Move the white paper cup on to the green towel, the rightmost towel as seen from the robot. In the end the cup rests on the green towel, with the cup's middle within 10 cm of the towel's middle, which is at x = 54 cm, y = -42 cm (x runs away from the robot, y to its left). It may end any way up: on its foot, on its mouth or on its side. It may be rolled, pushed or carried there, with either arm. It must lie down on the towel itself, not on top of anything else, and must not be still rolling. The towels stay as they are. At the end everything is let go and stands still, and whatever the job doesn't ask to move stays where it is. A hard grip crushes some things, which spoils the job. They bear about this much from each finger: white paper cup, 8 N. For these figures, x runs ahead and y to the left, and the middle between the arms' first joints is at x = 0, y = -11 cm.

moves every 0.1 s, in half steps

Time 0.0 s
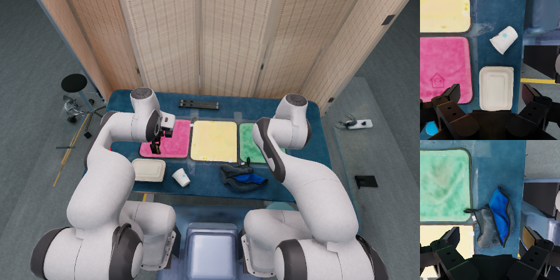C558 R572720375499600500495500400085e566635257 L450720380501600501495501400085e441636261

R478504497502506502500
R458510494502512506500
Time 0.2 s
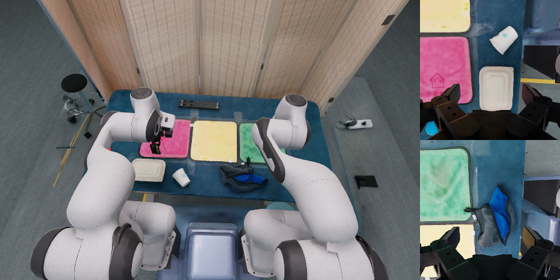C558 R570720375498600501492500400085e566635256 L450720380501600501495501400085e441636261

R421520487504516508500
R401528484504518508500
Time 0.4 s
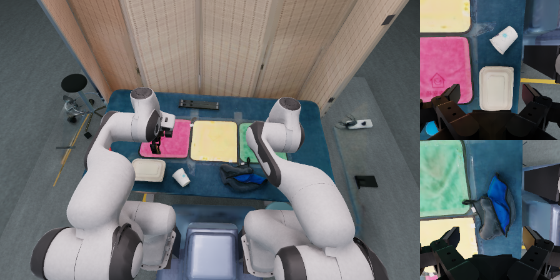C558 R561722373495600502485501401085e566636254 L450720380501600501495501400085e441636261

R383536481504520508500
R375540479504524508500
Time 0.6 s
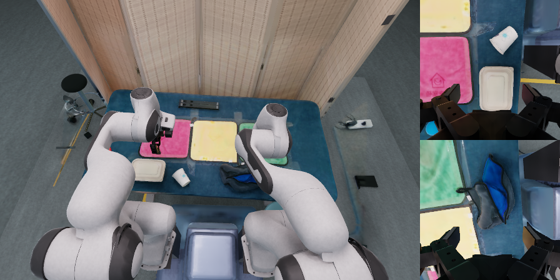C558 R548726371492600504477502403085e566637252 L450720380501600501495501400085e441636261

R377546479506526510500
R377548479506526510500
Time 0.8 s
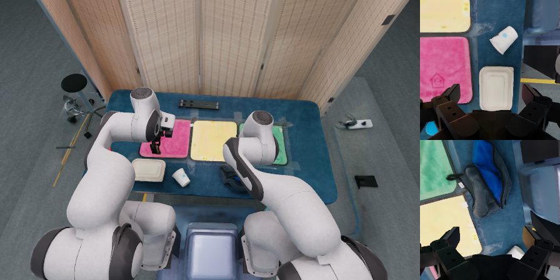C558 R535731369489599507468503405085e567638251 L450720380501600501495501400085e441636261

R381552479507526512500
R379554481507526512500
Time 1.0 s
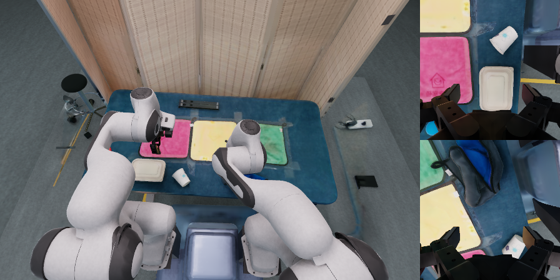C558 R522736366485598511458504409085e567637253 L450720380501600501495501400085e441636261

R379560483507526512500
R381564483506528510500
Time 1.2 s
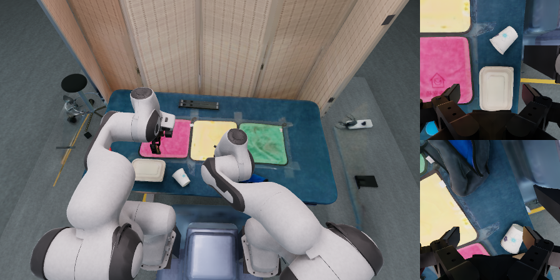C558 R510742364483597514449504414085e565635257 L450720380501600501495501400085e441636261

R383566485506528510500
R385568485507526512500
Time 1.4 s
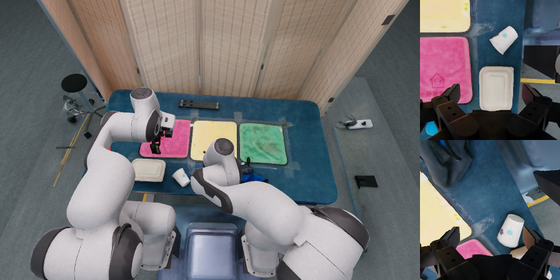C558 R498749362481596519440504420085e561632265 L450720380501600501495501400085e441636261

R391570489505524512500
R400574492504524510500
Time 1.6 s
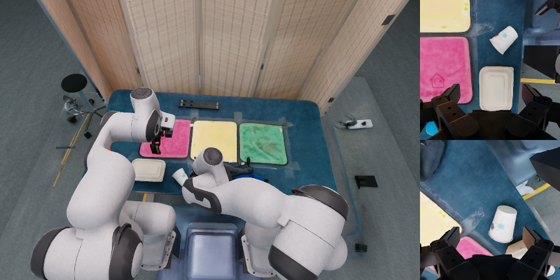C558 R486757361479595522433502426085e555630276 L450720380501600501495501400085e441636261

R420568502504522508500
R436562505506518508500
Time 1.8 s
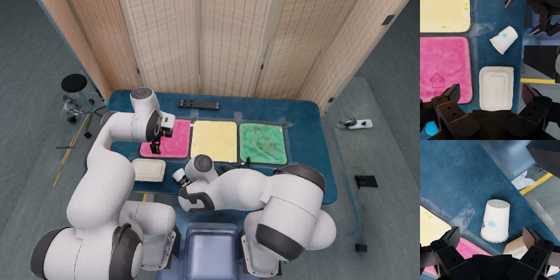C558 R479763361478594525428501431085e549629287 L450720380501600501495501400085e441636261

R464548510504516506500
R470544507504518508500e444516545
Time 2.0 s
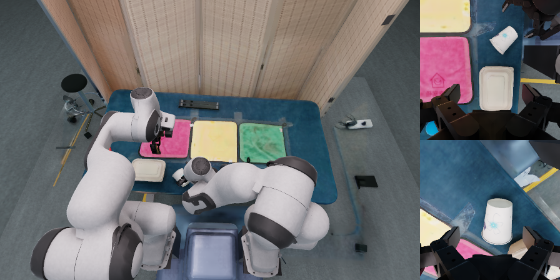C558 R478766362479594528425503434085e546630292 L450720380501600501495501400085e441636261

R468530499502514510500e457514532
R476522497500510508500e471510523
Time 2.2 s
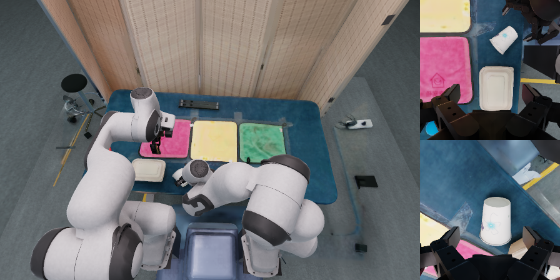C558 R476769362478593529423501436085e543631293 L450720380501600501495501400085e441636261

R484514499500506506500e483506519
R492504498
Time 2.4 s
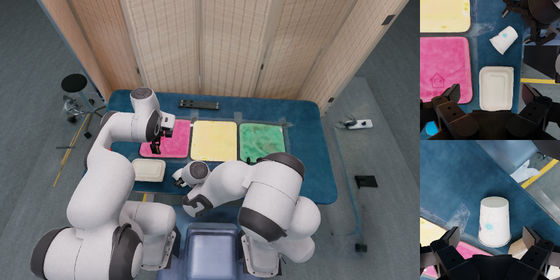C558 R475770362477593530422500438085e541631295 L450720380501600501495501400085e441636261

R496498498
R498500498
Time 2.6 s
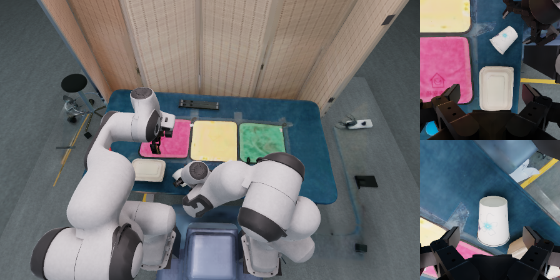C558 R474770362477593530422500438085e541631295 L450720380501600501495501400085e441636261

hold
hold
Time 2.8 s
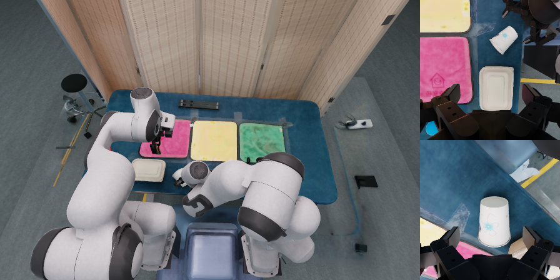C558 R475770362477593530422500438085e541632295 L450720380501600501495501400085e441636261

R496498498
hold
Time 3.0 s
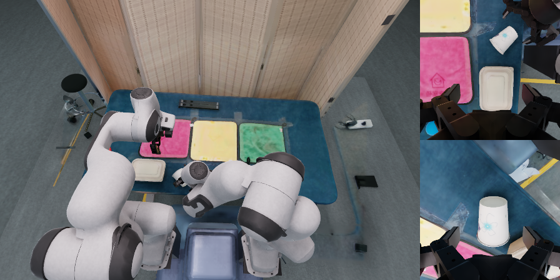C558 R474770362476593530422500438085e541631295 L450720380501600501495501400085e441636261

hold
hold
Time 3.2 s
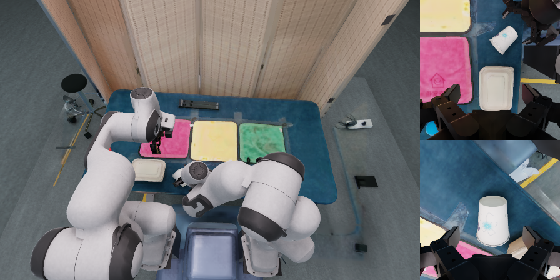C558 R474770362476593530422500438085e541632295 L450720380501600501495501400085e441636261

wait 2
R496518502
R492534504
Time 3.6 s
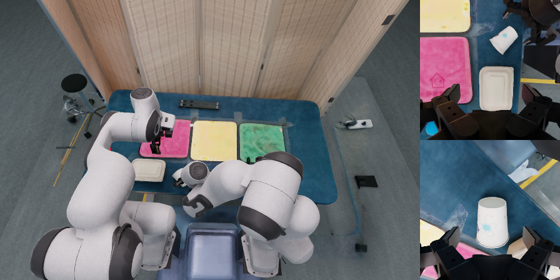C558 R474771362476593529422500438085e540632297 L450720380501600501495501400085e441636261

R488558511
R486578511
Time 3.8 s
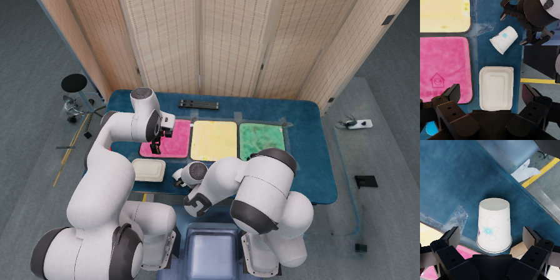C558 R474775363477593530422500438085e535634300 L450720380501600501495501400085e441636261

R482584505e422546557
R484582505e428548555
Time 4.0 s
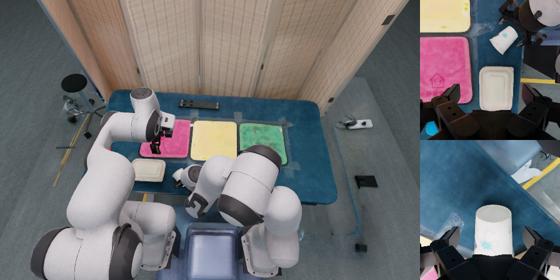C558 R472784364477593530422501438085e528639305 L450720380501600501495501400085e441636261

R488556505
R492530502
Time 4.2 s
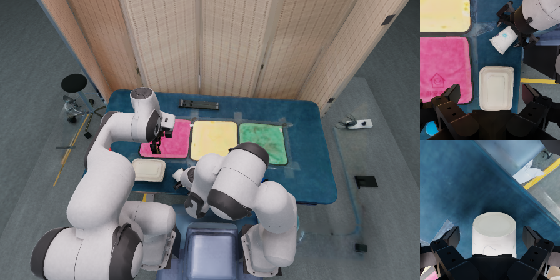C558 R471789365477593530422500438085e523642309 L450720380501600501495501400085e441636261

R496512496498500500476
R500508500498500500476
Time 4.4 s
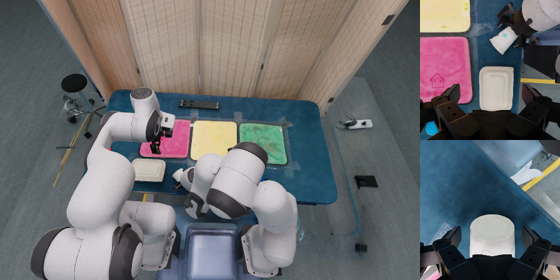C558 R471790365477593529422500438077e523643310 L450720380501600501495501400085e441636261

R496502504500500500480
R494500502500500500489
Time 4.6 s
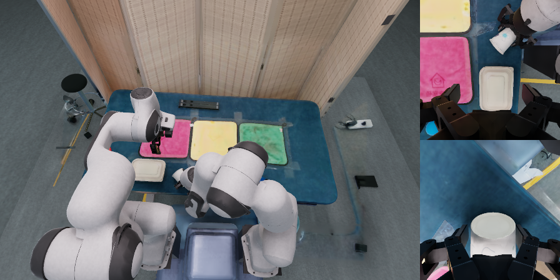C558 R471790365476593529422500437062e523643310 L450720380501600501495501400085e441636261

R490498508
R487496517
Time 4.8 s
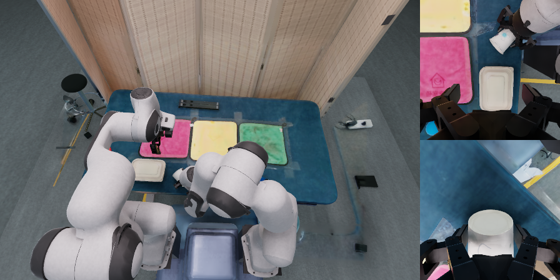C558 R470789366476593529422500438061e523643310 L450720380501600501495501400085e441636261

R483492523
R483490521
